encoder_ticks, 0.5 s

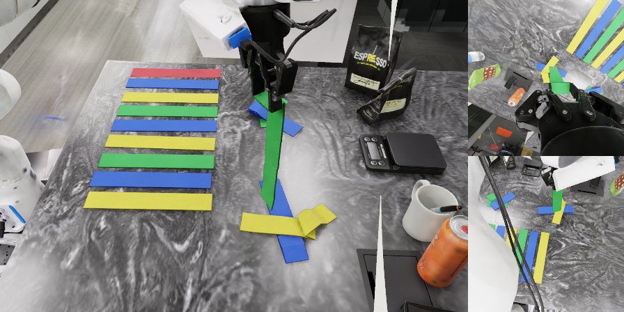R joints -18 17 -6 -64 2 86 -44, 603 -246 329, 9 -3 -100, -33 94 -6, 49. Camera 472 -766 711, 11 71 -70, 99 -14 1
1840,2241,1983,1320,2076,3032,1550,49

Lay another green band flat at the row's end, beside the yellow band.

1848,2252,1962,1317,2068,3006,1739,10
